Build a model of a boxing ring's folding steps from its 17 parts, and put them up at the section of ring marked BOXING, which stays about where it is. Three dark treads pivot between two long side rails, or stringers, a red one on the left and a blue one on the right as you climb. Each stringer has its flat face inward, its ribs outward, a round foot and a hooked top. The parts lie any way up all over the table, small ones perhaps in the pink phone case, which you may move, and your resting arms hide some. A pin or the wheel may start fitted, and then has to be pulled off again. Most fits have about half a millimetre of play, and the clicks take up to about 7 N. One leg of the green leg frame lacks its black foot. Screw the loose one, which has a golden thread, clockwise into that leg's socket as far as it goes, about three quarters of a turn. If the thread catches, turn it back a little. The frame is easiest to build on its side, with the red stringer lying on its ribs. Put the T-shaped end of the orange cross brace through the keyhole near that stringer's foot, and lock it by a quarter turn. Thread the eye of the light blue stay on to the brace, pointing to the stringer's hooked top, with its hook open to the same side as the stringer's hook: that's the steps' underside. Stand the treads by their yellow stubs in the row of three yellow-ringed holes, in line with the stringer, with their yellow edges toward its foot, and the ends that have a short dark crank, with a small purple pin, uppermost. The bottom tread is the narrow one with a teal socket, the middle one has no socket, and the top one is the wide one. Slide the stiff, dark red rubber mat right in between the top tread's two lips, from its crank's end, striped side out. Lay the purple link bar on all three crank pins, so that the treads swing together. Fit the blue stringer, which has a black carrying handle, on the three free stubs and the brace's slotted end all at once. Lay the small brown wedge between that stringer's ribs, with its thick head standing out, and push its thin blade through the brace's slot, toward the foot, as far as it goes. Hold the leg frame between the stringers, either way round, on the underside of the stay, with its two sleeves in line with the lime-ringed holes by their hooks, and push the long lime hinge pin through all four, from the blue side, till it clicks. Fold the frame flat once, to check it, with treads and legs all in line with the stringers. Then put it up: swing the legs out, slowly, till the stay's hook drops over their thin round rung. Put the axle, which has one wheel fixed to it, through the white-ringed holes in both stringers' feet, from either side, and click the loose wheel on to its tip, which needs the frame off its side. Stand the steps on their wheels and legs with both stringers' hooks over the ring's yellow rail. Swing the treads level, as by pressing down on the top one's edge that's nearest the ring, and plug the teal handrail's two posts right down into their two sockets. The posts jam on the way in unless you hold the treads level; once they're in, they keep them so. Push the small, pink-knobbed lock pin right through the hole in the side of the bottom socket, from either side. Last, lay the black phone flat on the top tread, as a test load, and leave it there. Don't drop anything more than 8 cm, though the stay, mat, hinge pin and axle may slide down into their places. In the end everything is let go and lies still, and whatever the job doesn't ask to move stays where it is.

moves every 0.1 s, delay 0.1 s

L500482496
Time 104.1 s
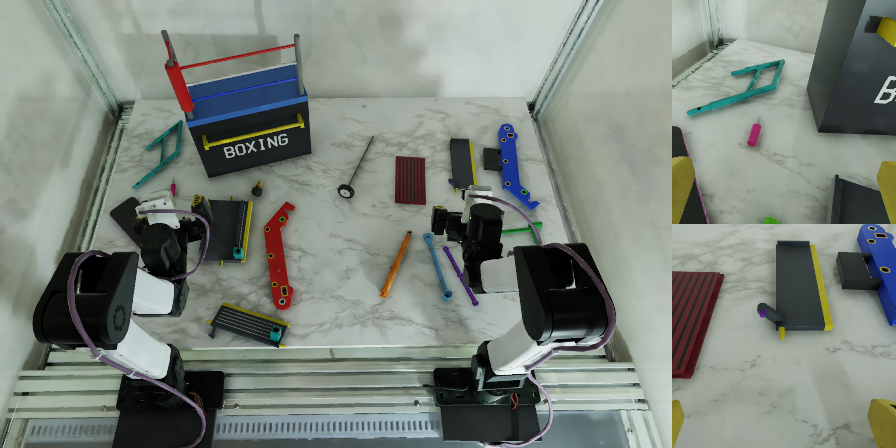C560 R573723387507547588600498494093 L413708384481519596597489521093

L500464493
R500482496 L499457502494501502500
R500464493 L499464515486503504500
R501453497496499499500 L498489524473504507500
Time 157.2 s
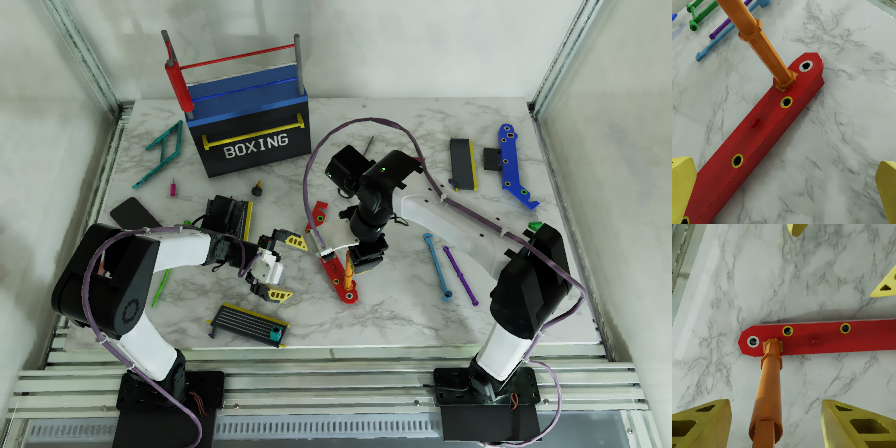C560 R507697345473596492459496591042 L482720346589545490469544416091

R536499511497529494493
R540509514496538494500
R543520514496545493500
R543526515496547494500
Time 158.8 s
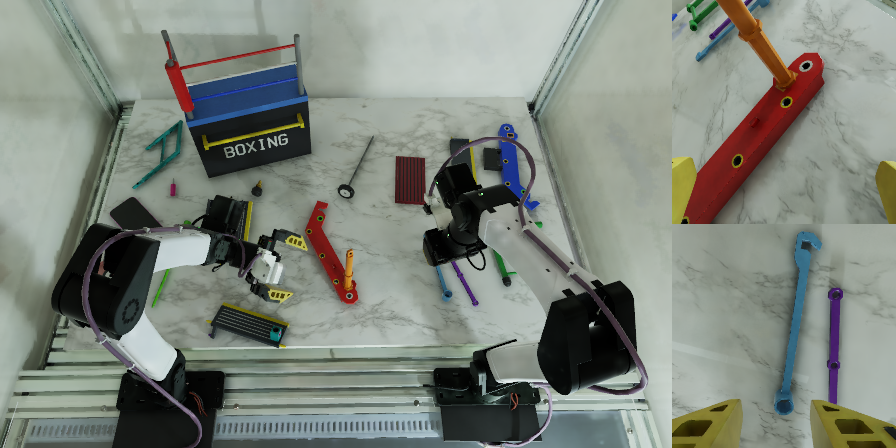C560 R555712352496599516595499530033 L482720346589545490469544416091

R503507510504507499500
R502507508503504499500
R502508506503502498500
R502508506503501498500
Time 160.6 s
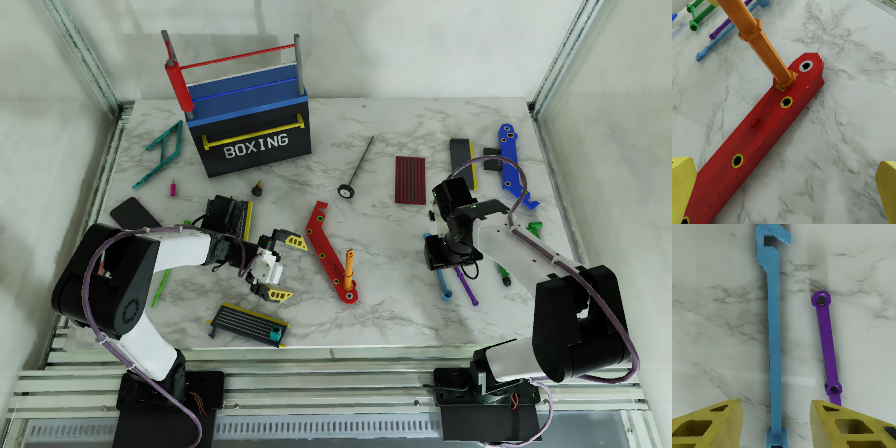C560 R558724354500598518599497516033 L482720346589545490469544416091

R497514510
R498513509
R498512507
R499512506
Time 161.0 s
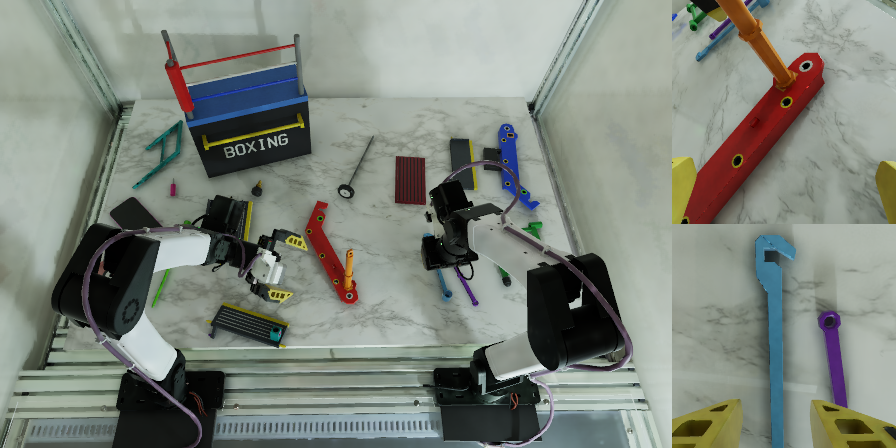C560 R557729357500598520599497516033 L482720346589545490469544416091

R498510506
R499510505
R499510504
R499510504
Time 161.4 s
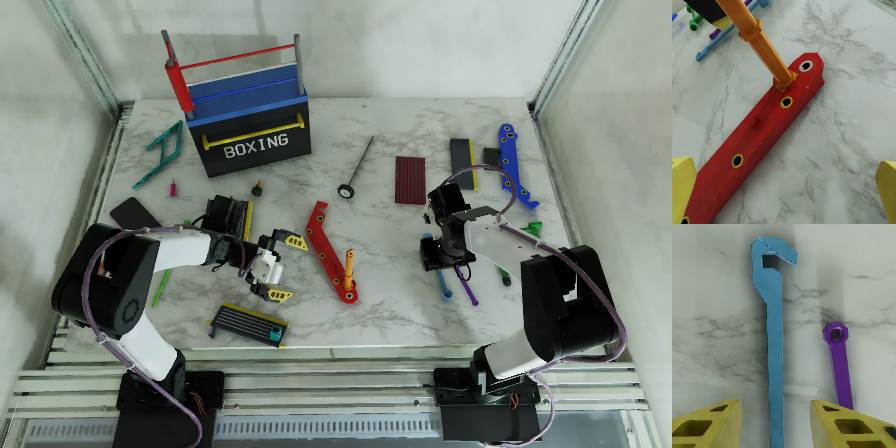C560 R557732358500598520599497516033 L482720346589545490469544416091

R499510504
R499508503
R499505502
R499502502
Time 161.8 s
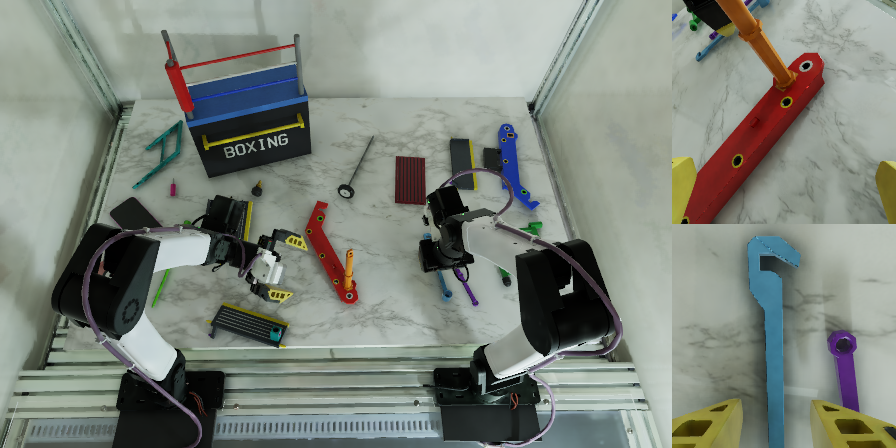C560 R557735358500598521599497516033 L482720346589545490469544416091

R499502501
R500502500
hold
hold
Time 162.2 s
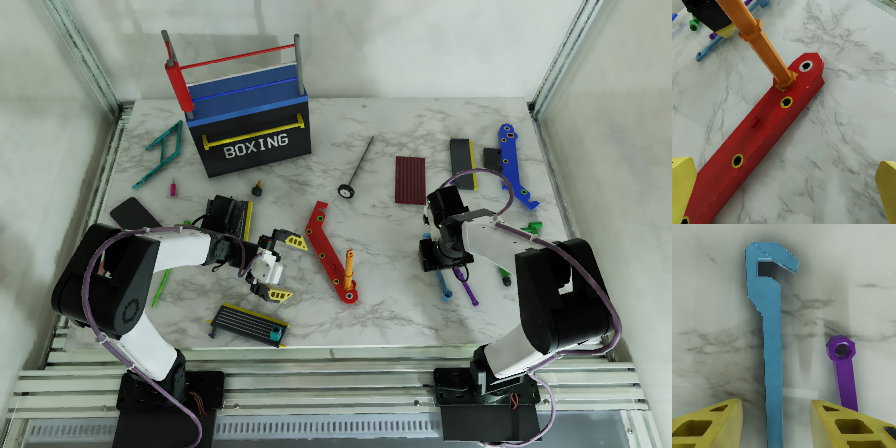C560 R557735359500598521599497515033 L482720346589545490469544416091

hold
hold
hold
R499500500500499500467
R499500500500499500467
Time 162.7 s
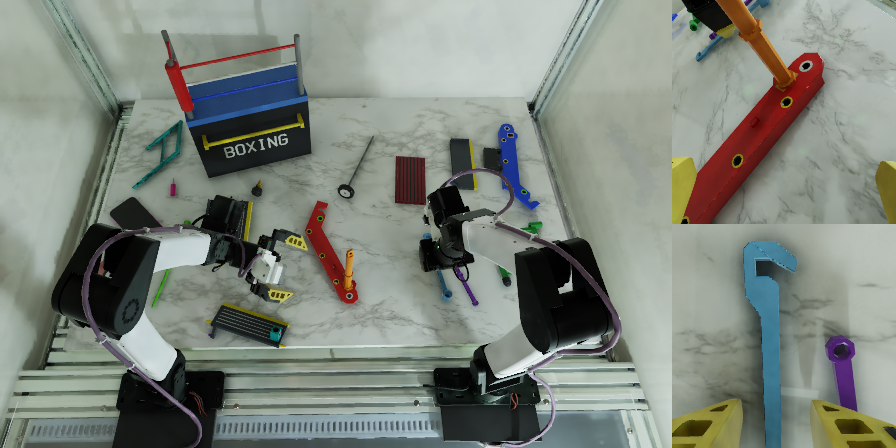C560 R557735359499598521599497516023 L482720346589545490469544416091

R499500500500500500487
R499500500500500500494
R499500500500500500494
R499500500500500500494
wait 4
R500488500 L501484494506497496500
R501477500 L502468488513495491500
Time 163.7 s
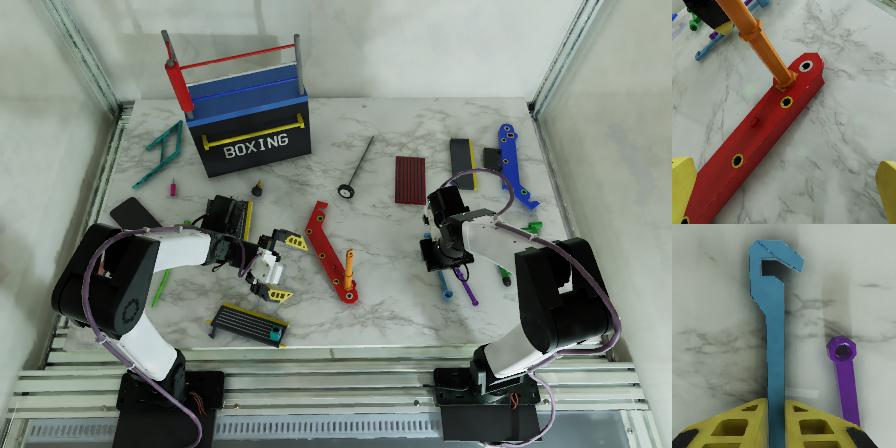C560 R557735359499598521599497516007 L482720346589544490469543415091

R497457500 L502452483519494487500
R492437502501499500494 L504443484523493484500
R470429503502497501494 L506444487523493484500
R451433498500495500494 L506448487521492484500
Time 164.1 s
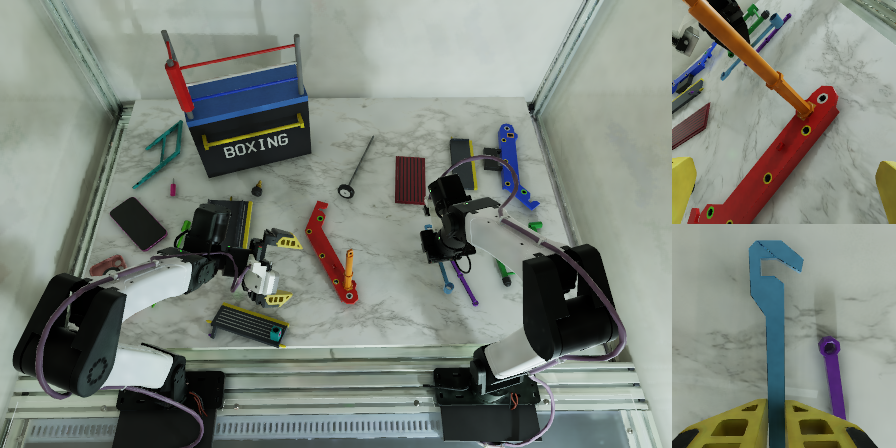C560 R555725361498597523598498517007 L482707340594535502480560423091

R440443491496494500494 L505451490520491486500
R441449489494496498494 L503453493520489486500
R449456490494498496494 L501467500514490490500
R453458491495499495494 L500482505509491494500
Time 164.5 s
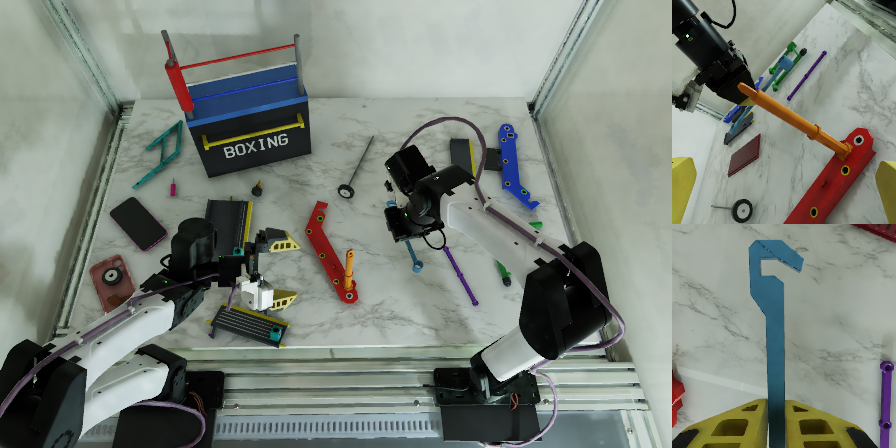C560 R532706364490597524595502530007 L483692334598519510492576435091

R459459491496499495494 L499494509504492497500
R463460493496500495494 L499498507504494499500
R468464493497500495494 L499499506504495499500
R472467493497500494494 L499500506504495499500
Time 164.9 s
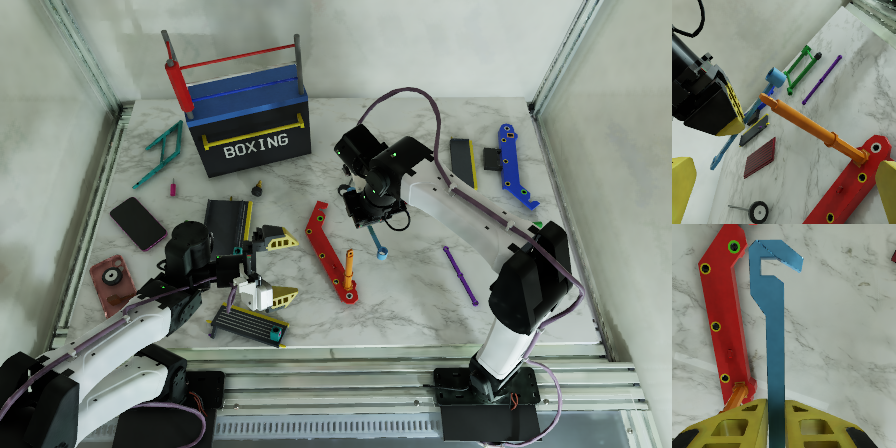C560 R512694364488597522593504536007 L484690335598516513496577437091

R477471492497499494494 L499499505504496499500
R479472493497499494494 L499498503503497499500
R487482492497500494494 L500497502502498499500
R492491492497500493494 L500498501
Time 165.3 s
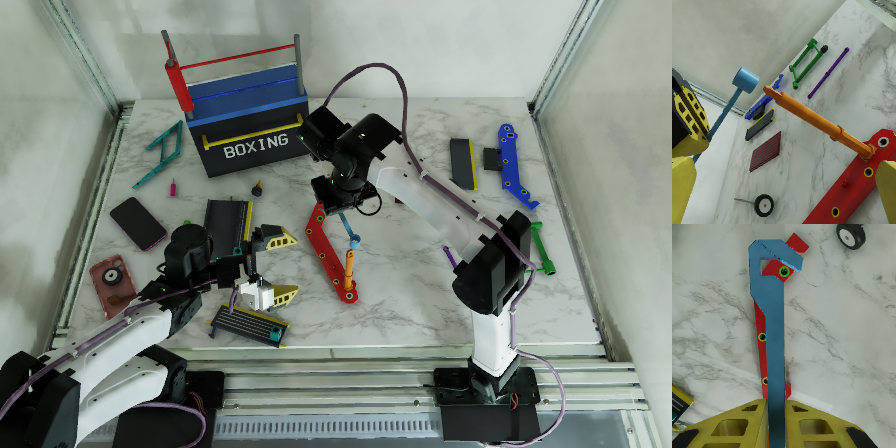C560 R499685365486597521592505540007 L483690336597515517498579438091

R502498490497501493494
R507498493498502494494
R510496494500502495494
R509494496501502496494
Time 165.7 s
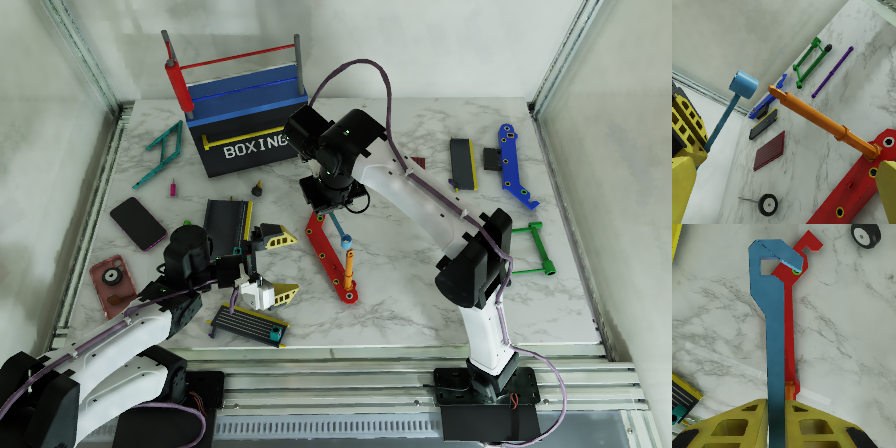C560 R496685364488598518591503541007 L483689336597515518499579439091

R508494497501502496494
R508494497501502496494
R506494497501502497494
R504496498
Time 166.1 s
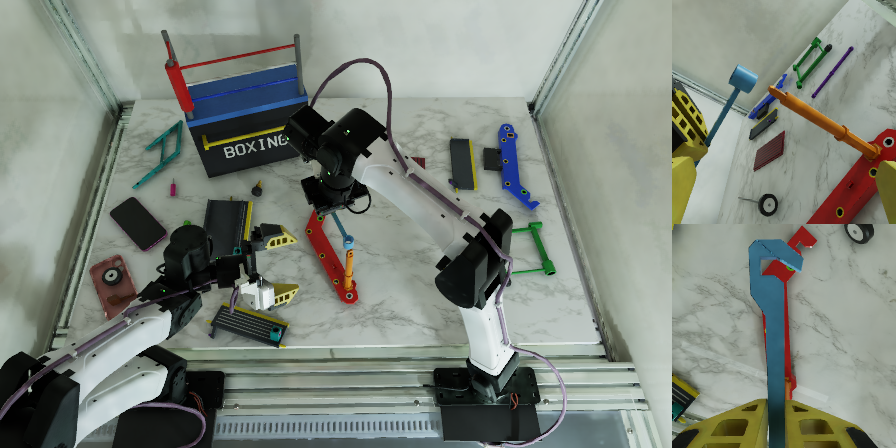C560 R497684363491598519592501540007 L483689336597515518499579439091

R503499499
hold
hold
hold
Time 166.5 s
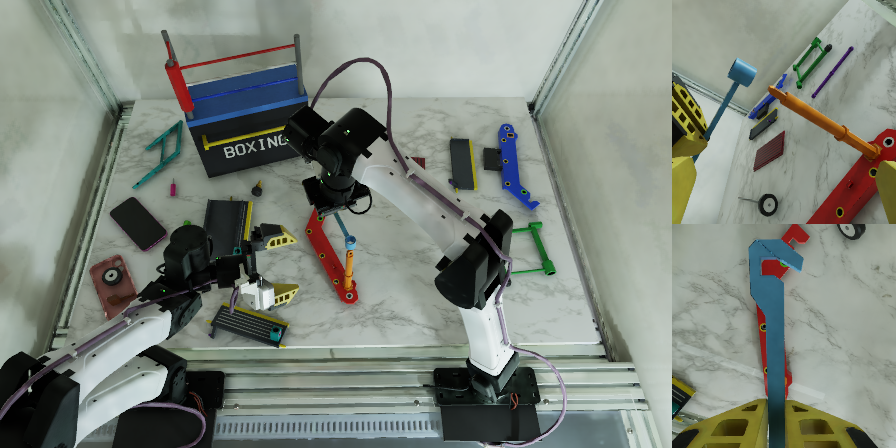C560 R498684363493598519592499539007 L483689336597515518499579439091

hold
R499504500502499501494
R499508500504499501494
R499508499504499501494
R497502501505499503494
R495495504507499506494
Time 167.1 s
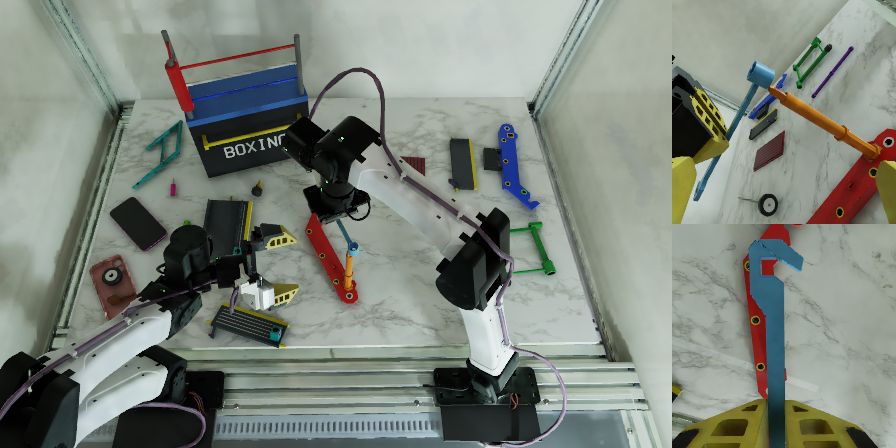C560 R500689361497599517592496540007 L483689336597515518499579439091

R496494504507499506494
R496497504506499505494
R495498504505499504494
R496500504504499503494
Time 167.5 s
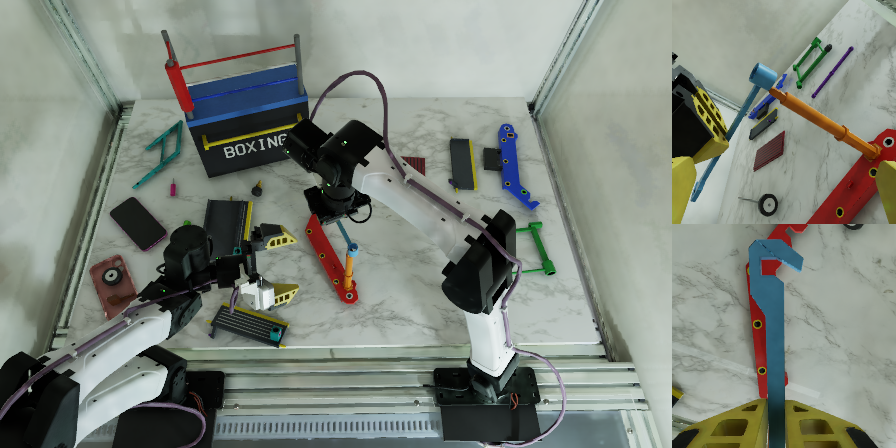C560 R500688361495598519592497540007 L483689336597515518499579439091

R496504504504499503494
R496507504504500503494
R496507504503500503494
R496507505503499502494
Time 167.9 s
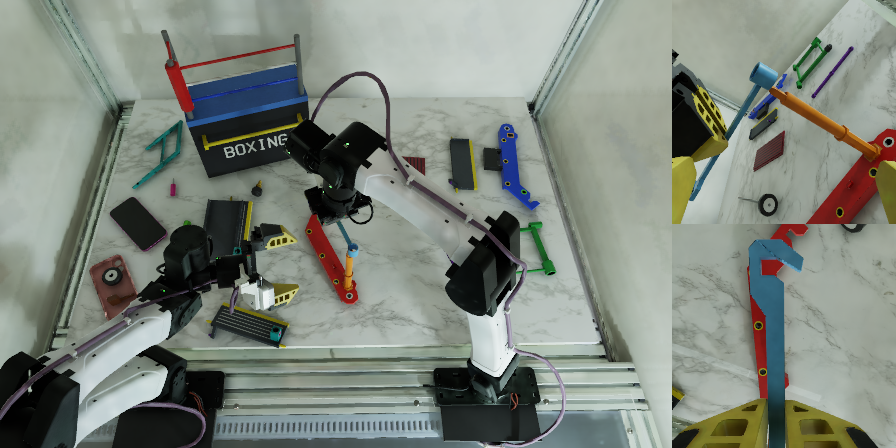C560 R500688361494598521592497540007 L483689336597515518499579439091

R496508504
R496508504
R496508504
R496508504
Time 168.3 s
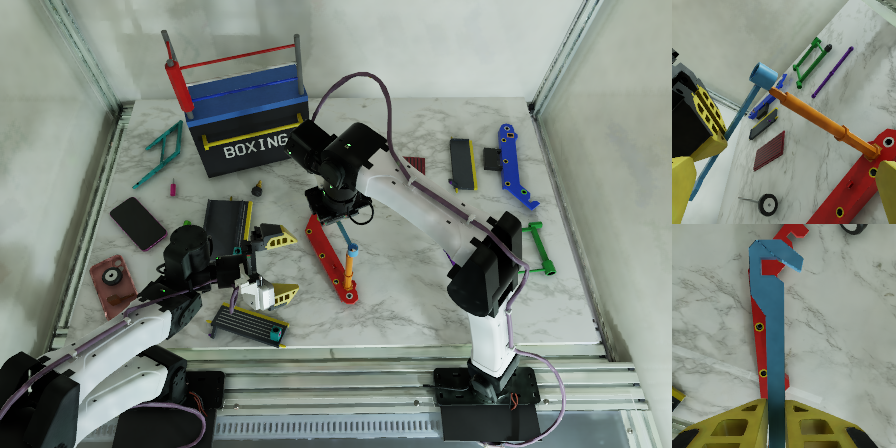C560 R500688361493597521592498540007 L483689336597515518499579439091

R496508504
R496508504
R496508504
R496508504
R496508504
R496508504
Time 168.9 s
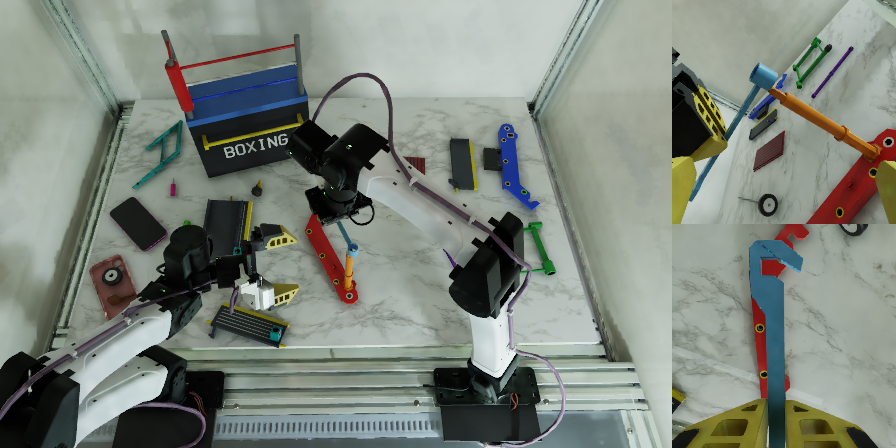C560 R499688361493597522592498540007 L483689336597515518499579439091

R496507504
R496507504
R497507504
R497507504
R497507504
R497507504
R497507503
R497507503
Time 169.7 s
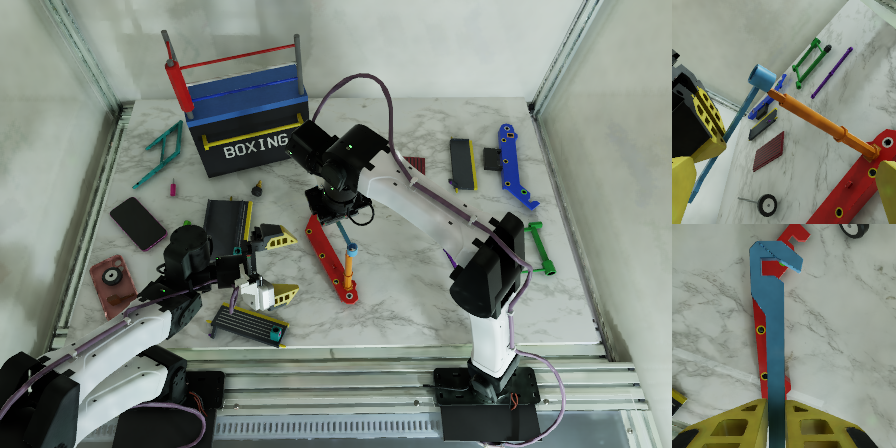C560 R499688361492597522592499540007 L483690336597515518499579439091

R498507503
R498506503
R498506503
R498505503
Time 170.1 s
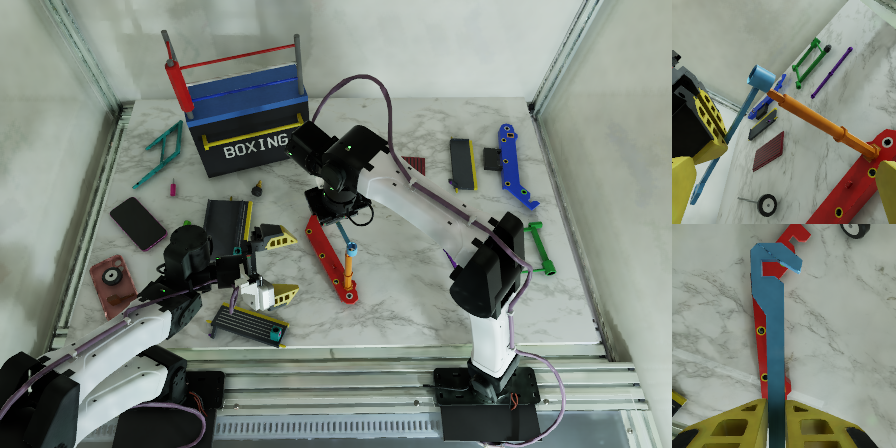C560 R499689362492597522592499540007 L483690336597515518499579439091

R498505503
R498505503
R498505502
R499505502
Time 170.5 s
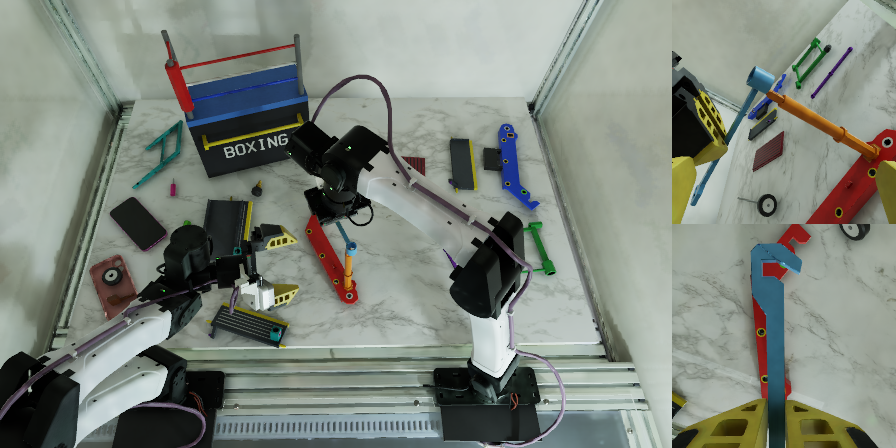C560 R499689362492597523592498540007 L483690336597515518499579439091

R499504501
R499504501
R499504501
R499504501
R499504501
R499503501
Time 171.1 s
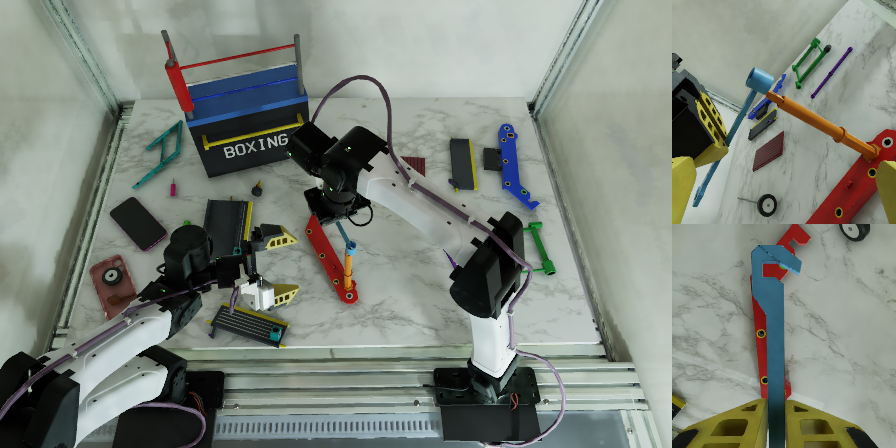C560 R499689362492597523592498540007 L483690336597515518499579439091

R499503501
R499503500
R500503500
R500503500
R500503500
R500503500
R500503500
R500496500
R500489500
R500483500
R501477499
R503478497501500501494
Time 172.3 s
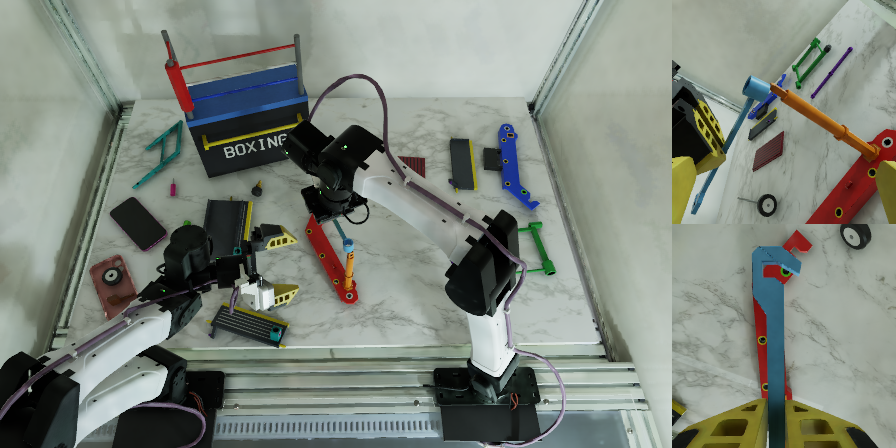C560 R497689364492597524592498540007 L483690336597515518499579439091

R505484496503500501494
R506489495
R505492495503499501494
R502488498506499505494
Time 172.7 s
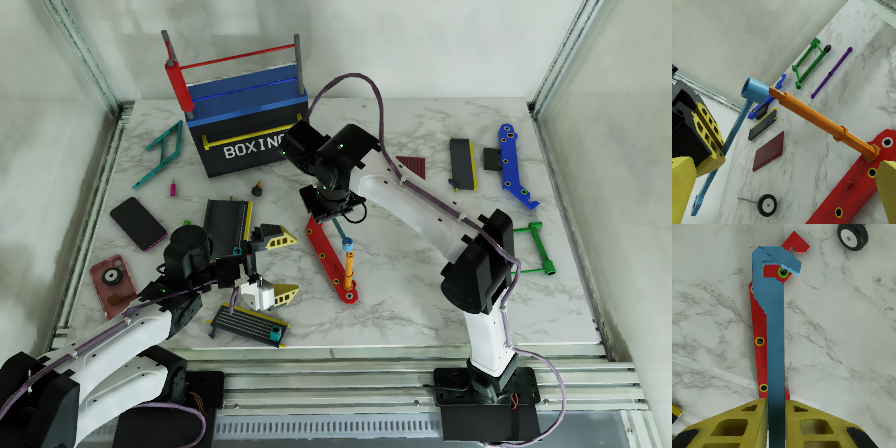C560 R497690364494597524591496540007 L483690336597515518499579439091

R501487500507499505494
R499488501506500505494
R497489503504500504494
R498490501503500503494
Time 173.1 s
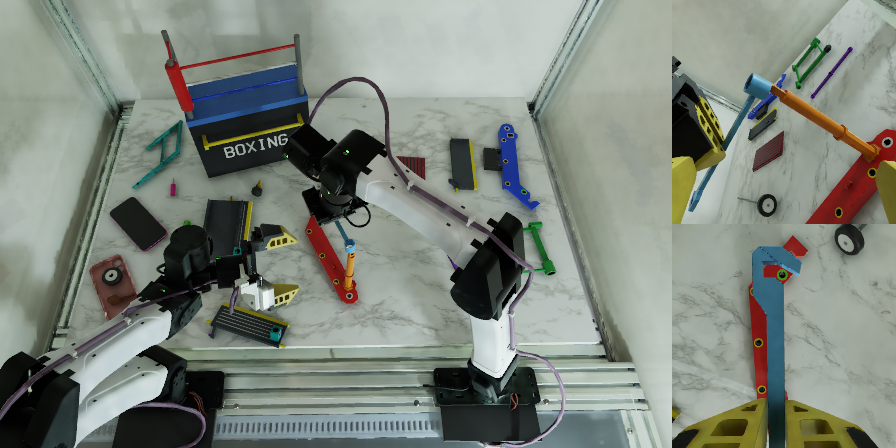C560 R498689364492596528591496541007 L483690336597515518499579439091

R500491500502500502494
R500491500
R501492500
R501492500
R501492500
R501492499
R501492499
R501493499
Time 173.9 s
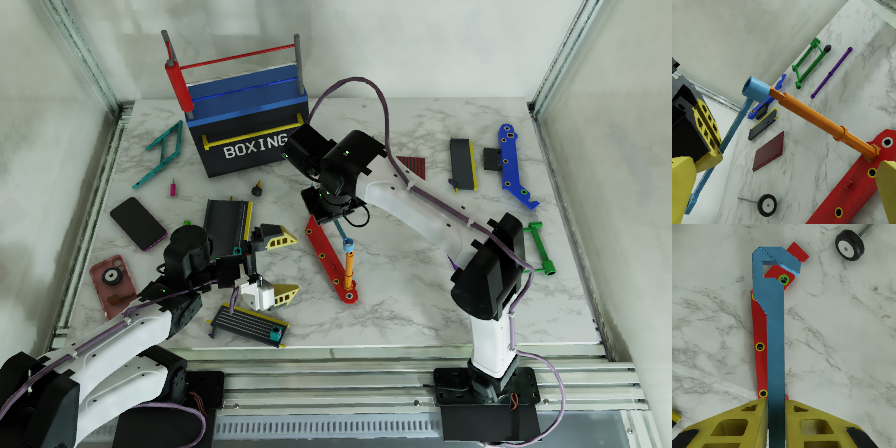C560 R497689364491595529591496541007 L483690336597515518499579439091

R501493499
R500496500
hold
hold
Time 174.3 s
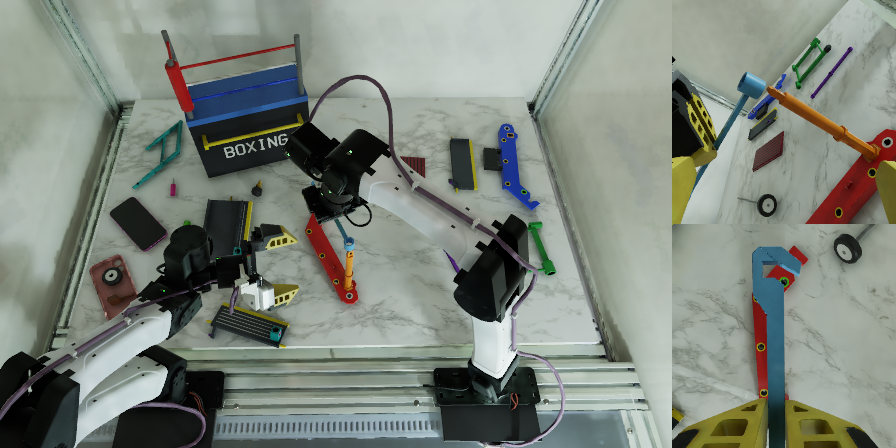C560 R498687364490595530591497541007 L483690336597515518499579439091

hold
R501498498501500502494
R503497496503500503494
R503497496503500503494
R501497497502500502494
R497500500
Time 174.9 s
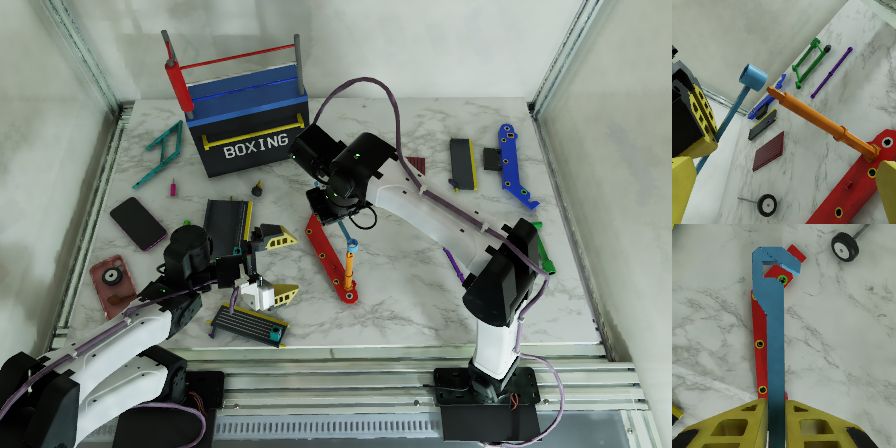C560 R499686363488594532591498541007 L483690336597515518499579439091

R497504500
R497504500
R498504500
R498505500
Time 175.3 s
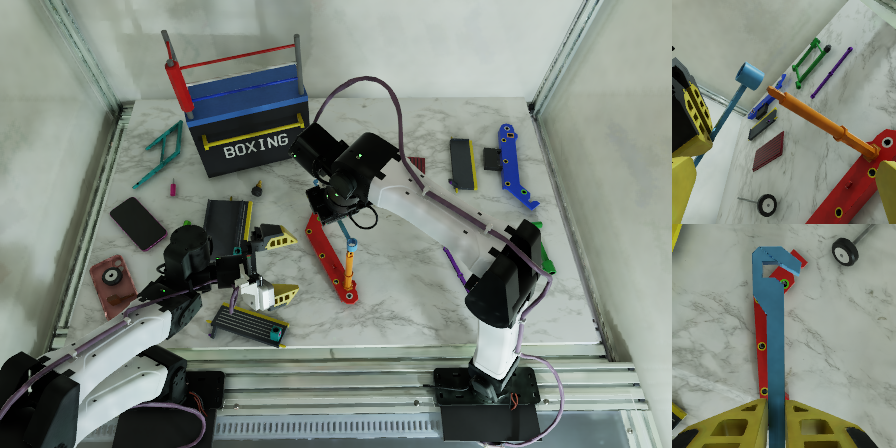C560 R499685363487594533591498541007 L483690336597515518499579439091

R499505500
R500504501
R500503501
R500502501
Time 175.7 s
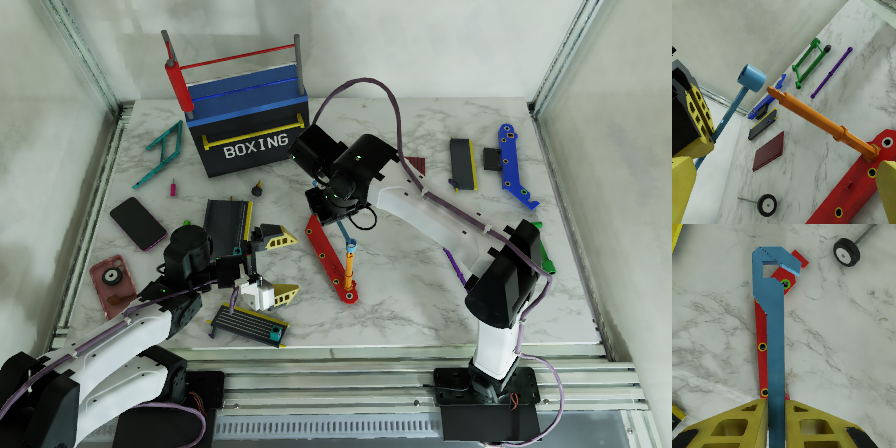C560 R498685363487594533591498541007 L483690336597515518499579439091

R500502500
R500502500
R500502500
R500502500
R500502500
R500502500
R500502500
R500502500
R500504500
R500506500
R500508500
R499507500
R499505501
R498504501
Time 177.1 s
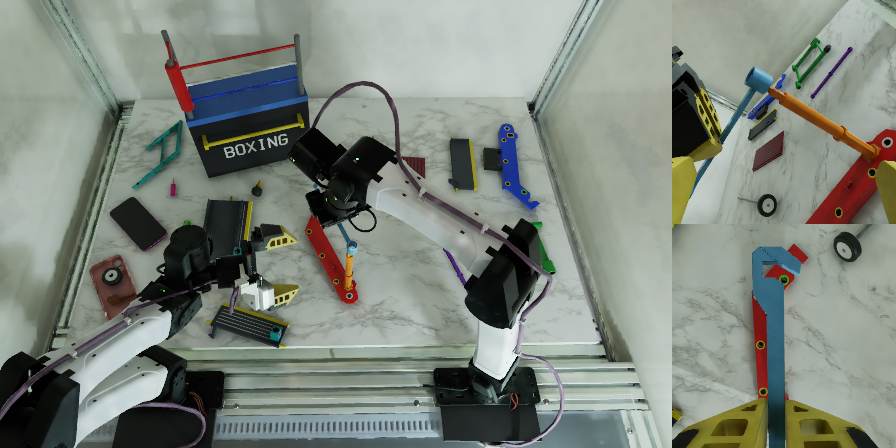C560 R499688362488594532591497541007 L483690336597515518499579439091

R498506501
R498507501
R499504501
hold
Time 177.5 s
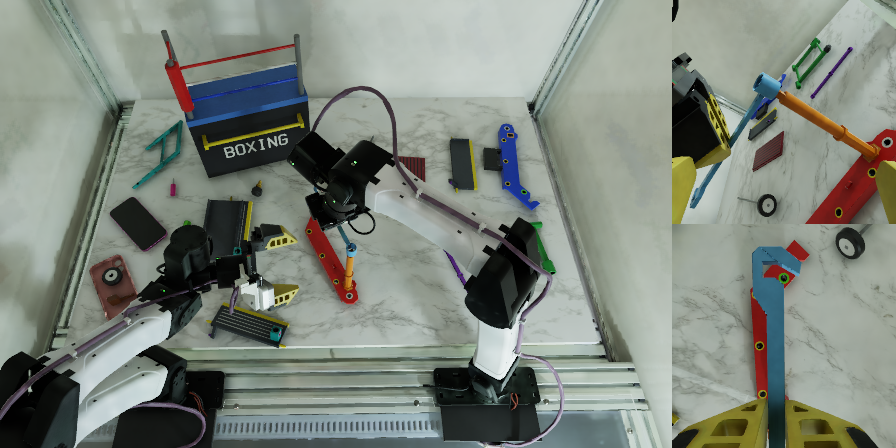C560 R499690362489594532591497541007 L483690336597515518499579439091

R498497501
R499497501
R499497500
R500497500
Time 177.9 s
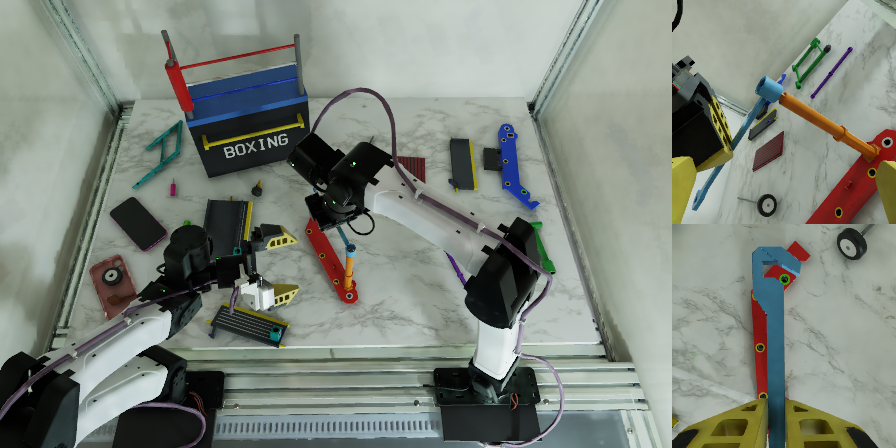C560 R498691363489594532591497541007 L483690336597515518499579439091

R500497500
R500497500
R500497499
R500496499
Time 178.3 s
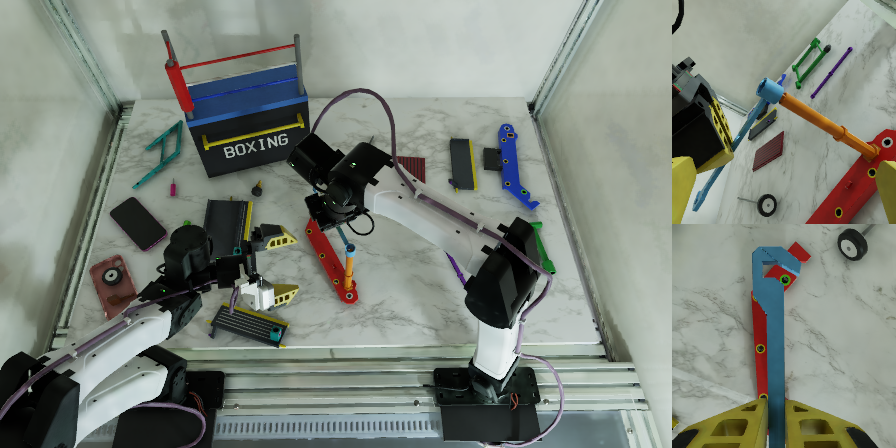C560 R498691363488594532591497541007 L483690336597515518499579439091

R501496499
R501496499
R501496499
R501497499
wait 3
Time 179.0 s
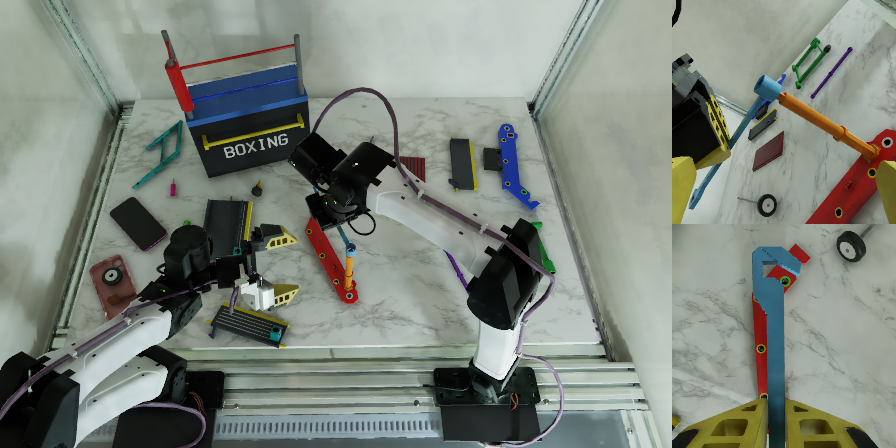C560 R498690363488594533591498541007 L483690336597515518499579439091

hold
R499508500
R499516500
R499521501
R497522502
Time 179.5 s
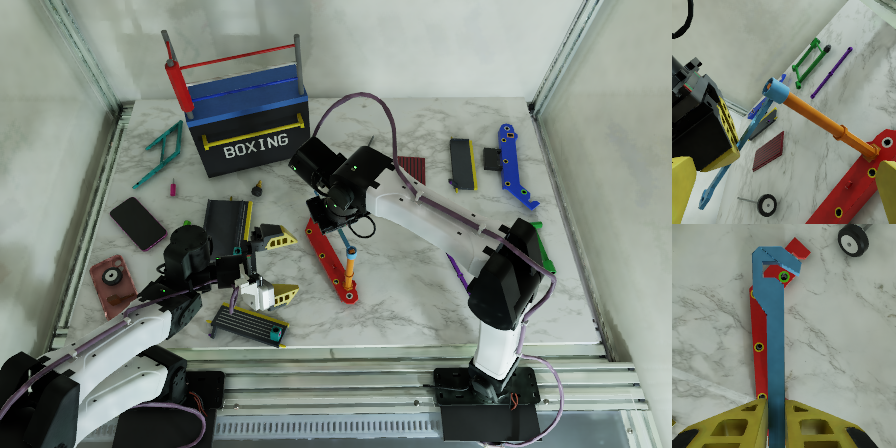C560 R499694362489594532591497541007 L483690336597515518499579439091

R496520503
R497524502
R497526501
R497527501
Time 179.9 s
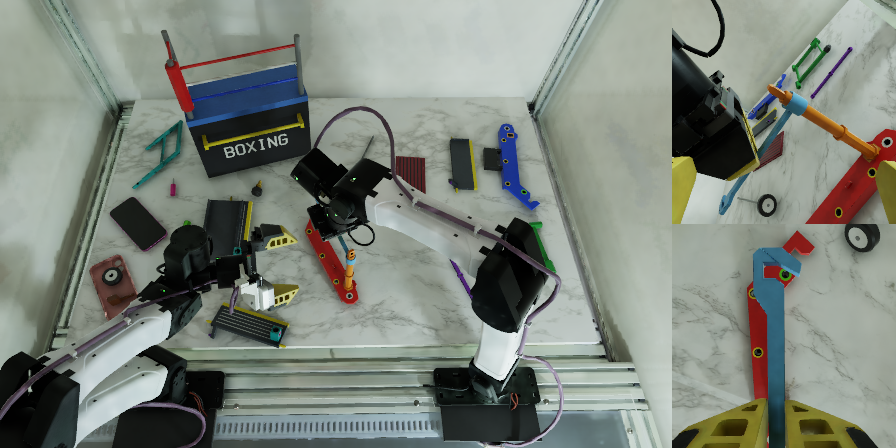C560 R499700362487594533592498540007 L483690336597515518499579439091

R498519501
R498518501
R498518501
R498519501
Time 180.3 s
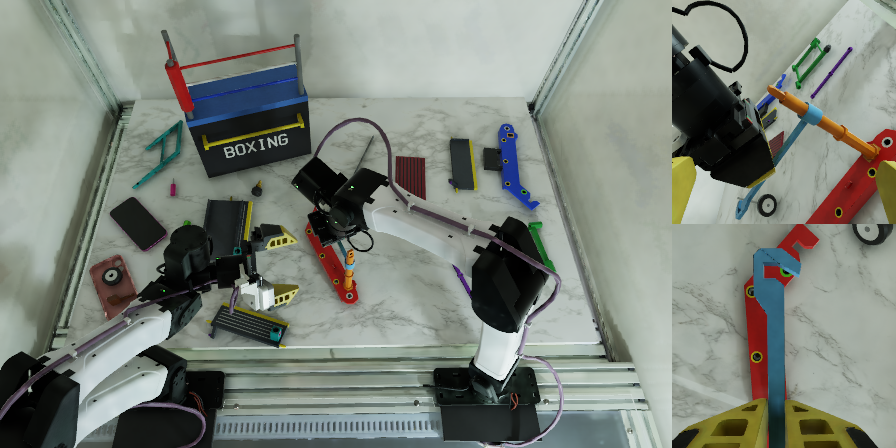C560 R498705362487593533592498540007 L483690336597515518499579439091

R498515501
R498514501
R498515501
R498516501
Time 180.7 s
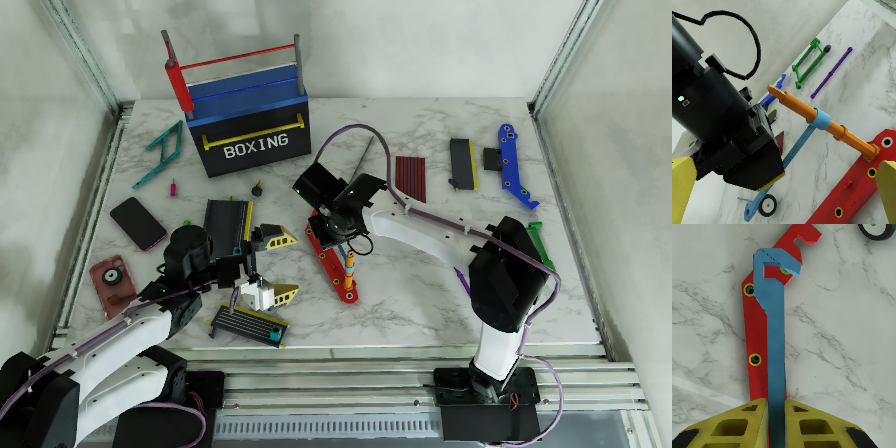C560 R498708362487593534592498540007 L483690336597515518499579439091

R498517501
R498517501
R498515501
R498513501
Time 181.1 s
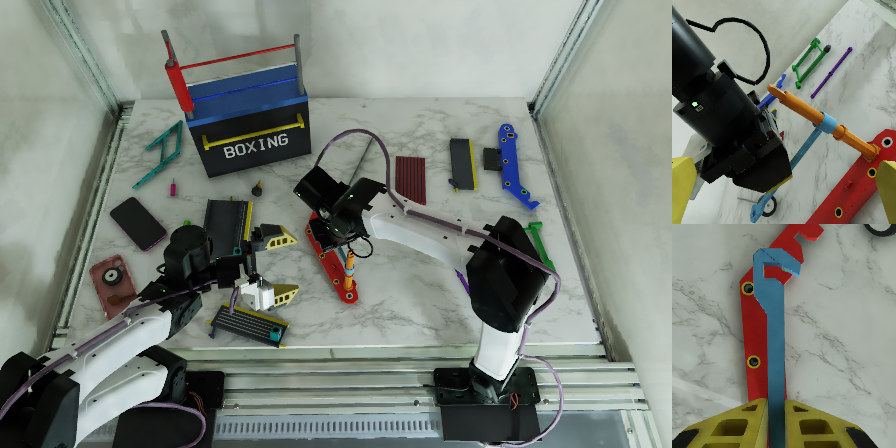C560 R499710362487593534592499540007 L483690336597515518499579439091

R498511501
R498510501
R499511500
R498510500
R499510500
R499509500
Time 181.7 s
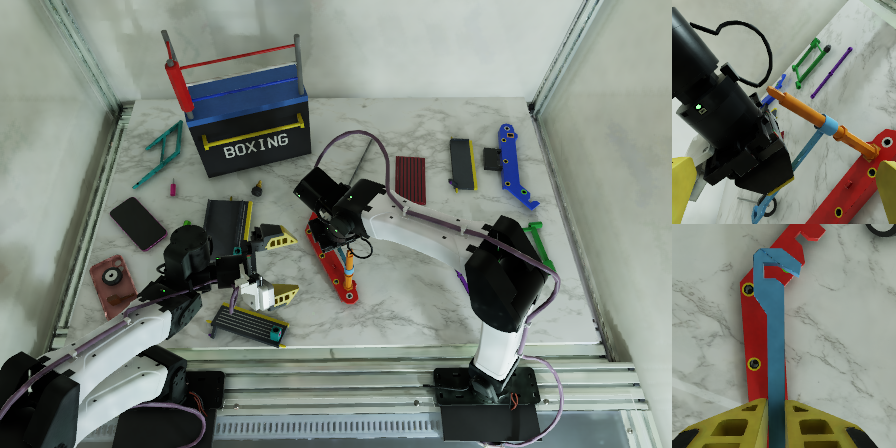C560 R498711363487593534592499540007 L483690336597515518499579439091

R499506500
R499502500
hold
hold
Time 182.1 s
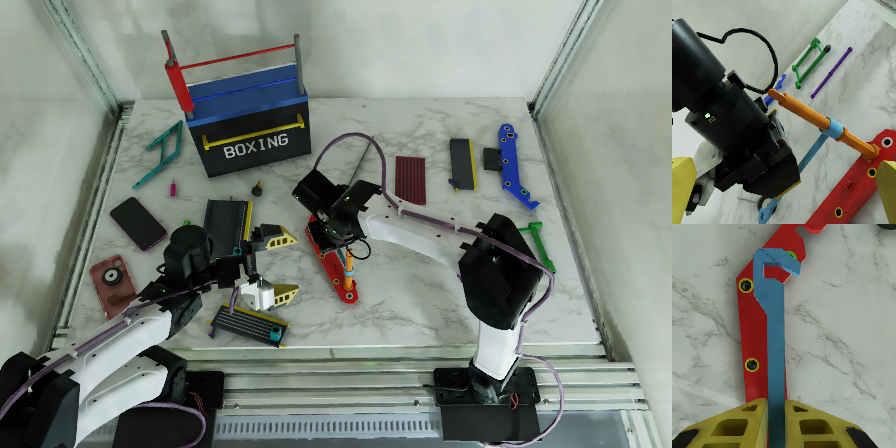C560 R498713363488594533592498540007 L483690336597515518499579439091

R499500500501499500532
R499500500501499500532
R500500500500500500522
hold
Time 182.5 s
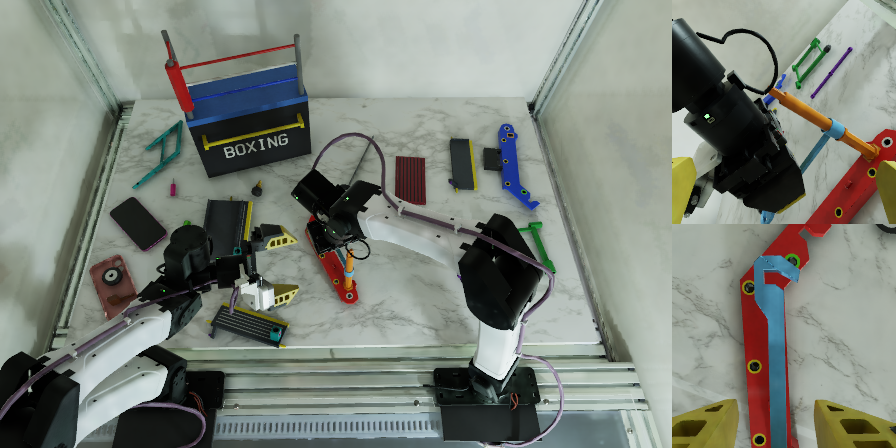C560 R498713363487593533591498541037 L483690336597515518499579439091

R502501500
R502501500
R502501500
hold
R502501500
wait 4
L498505505487495501490
L495510510473490502490
R502494497 L493514515461486502494
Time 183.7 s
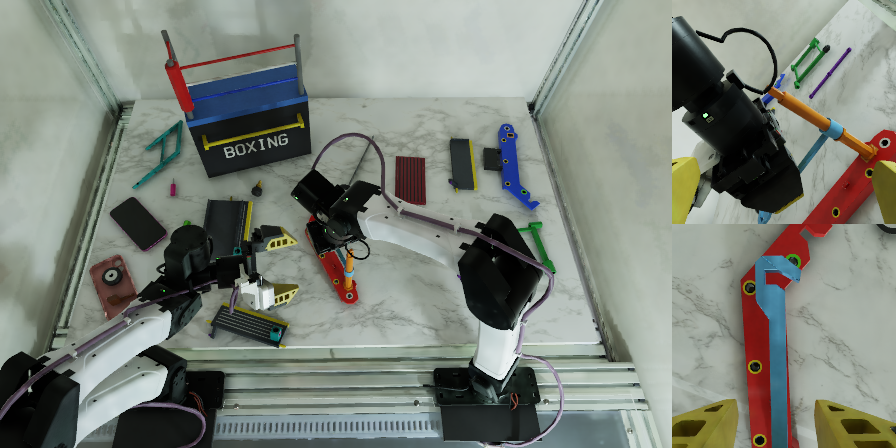C560 R497713363487593533591498541037 L483690336597515518499578438087

R503487494 L492514519456482502500
R504481492 L490513523454478502500
R504474492 L489515522453477503500
R503463490 L487518521452475503500
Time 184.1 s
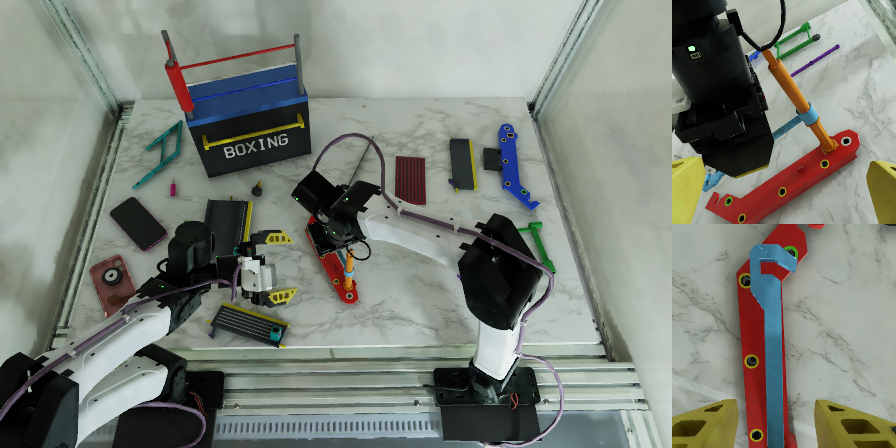C560 R499713362489594532591497541037 L482695338594526522508544411082

R502452490503500503500 L486518519452474503500
R500455492504500504500 L484519517453473503500
R501462495504501504500 L483519515453472503500
R501472497503501503500 L482518513454471502500
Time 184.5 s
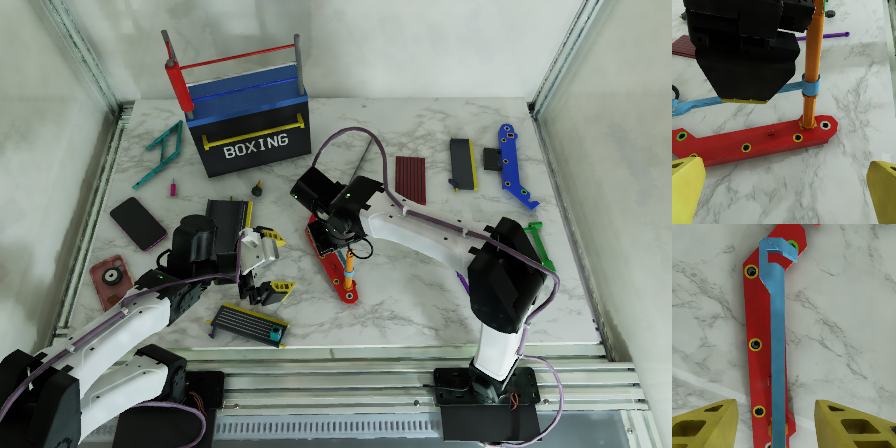C560 R499707359489594531591496542037 L478700342588540526528501404082

R501478498503502503500 L481518511455470502500
R500478499503501503500 L480517508456469503500
R499477500504501504500 L480516507457468503500
R498479501503501504500 L479515505458467504500
